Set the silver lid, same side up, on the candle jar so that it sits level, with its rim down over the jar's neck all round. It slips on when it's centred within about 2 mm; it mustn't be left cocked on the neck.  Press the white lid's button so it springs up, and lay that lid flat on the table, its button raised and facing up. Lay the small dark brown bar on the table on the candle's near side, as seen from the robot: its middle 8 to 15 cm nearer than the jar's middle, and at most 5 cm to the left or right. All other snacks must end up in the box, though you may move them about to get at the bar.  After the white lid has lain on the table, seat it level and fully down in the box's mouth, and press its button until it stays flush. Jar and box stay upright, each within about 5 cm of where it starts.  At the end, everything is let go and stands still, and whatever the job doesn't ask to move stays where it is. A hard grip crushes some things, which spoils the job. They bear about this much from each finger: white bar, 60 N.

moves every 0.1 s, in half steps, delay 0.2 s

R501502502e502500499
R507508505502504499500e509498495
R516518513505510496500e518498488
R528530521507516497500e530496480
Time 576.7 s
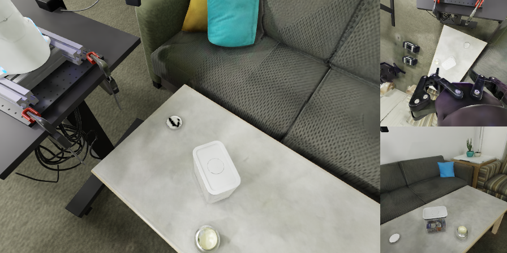C559 R483553341496598479532521592088e376450384

R542544533512524493500e545496473
R554556541514530491500e560498466
R563568546516536492500e575498459
R568578553519542492500e588502457
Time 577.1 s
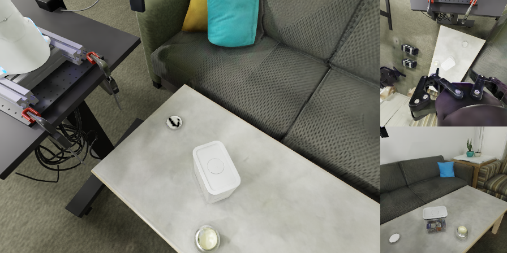C559 R485558343496598482539518590088e380450383

R574588559521550494500e601508454
R576600562522556495500e613514455
R577610566520562496500e622522457
R574622569518566500500e631530461
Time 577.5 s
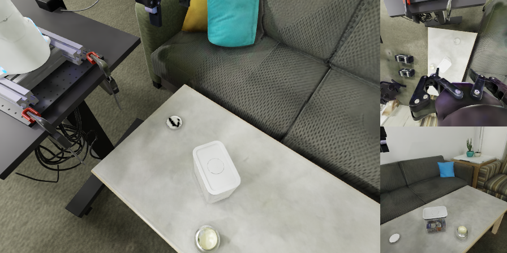C559 R493569351497600491558509581088e390450378

R568632571517570502500e637540469
R564642572517574505500e642550475
R555652571513578507500e642560485
R547658567510580510500e644570494
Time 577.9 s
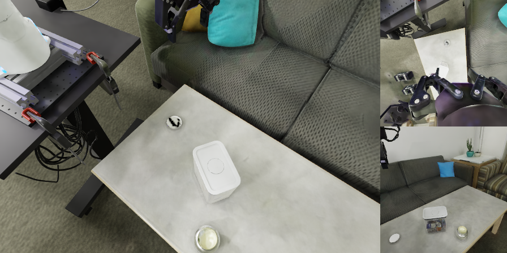C559 R501587361496600501581503558088e407453373

R539666564506582511500e642580503
R528672560502584512500e637590513
R517676553497584513500e631598522
R504678546493584513500e622606530
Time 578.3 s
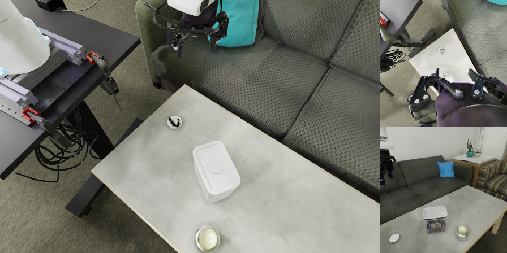C559 R505607371493599508596504527088e423461371

R495676538490582513500e613612537
R486674530486580511500e602616543
R478668520482578510500e590618551
R470662511481574508500e580618554
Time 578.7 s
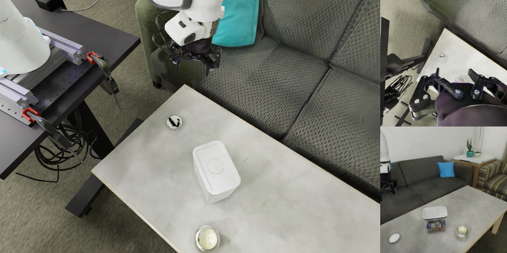C559 R503633379489599510598512486088e441474374

R464654503478570508500e568618555
R461644496477566506500e555614556
R461632490476560502500e546610553
R462618485476556499500e536604553
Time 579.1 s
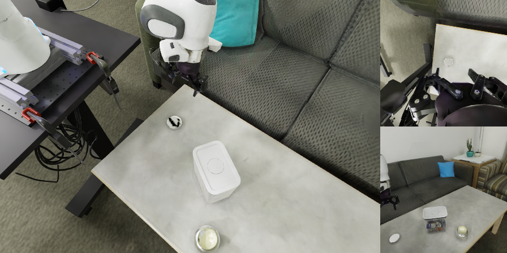C559 R496657381486599506585515449088e453490381

R464606481477550498500e528596550
R465592479477544498500e519586546
R472576479480536498500e514574540
R479562481483530495500e509562534
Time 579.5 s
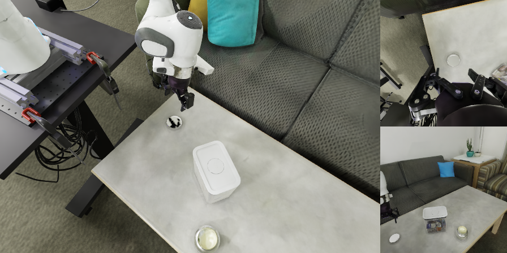C559 R487675380484599499566510426088e459505387

R489546483486524496500e506548529
R498530488489516496500e502534522
R505516493493510495500e501520517
R510508497496504495500
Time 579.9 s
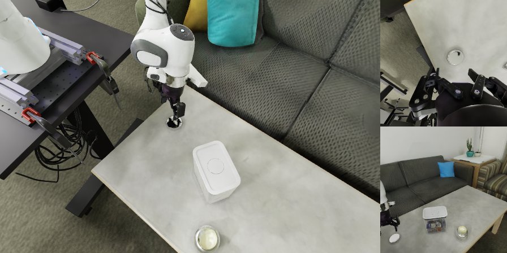C559 R481686377483598493552503415088e461515391

R512502498
R510500500
R509500498
R507500499
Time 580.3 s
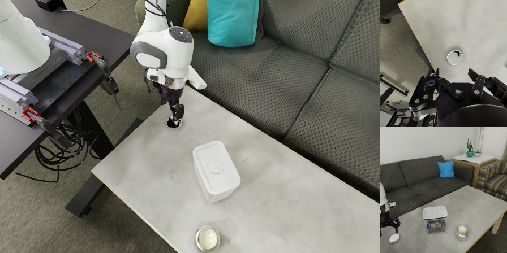C559 R481687376484598492550501413088e461517392

R506502498
R504502499
hold
hold
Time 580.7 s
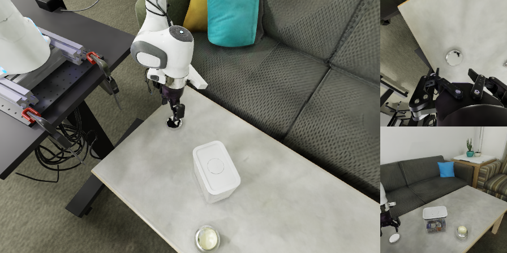C559 R481687376485598492550500413088e461517393

hold
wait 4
R510522497
R522542492
R522544492
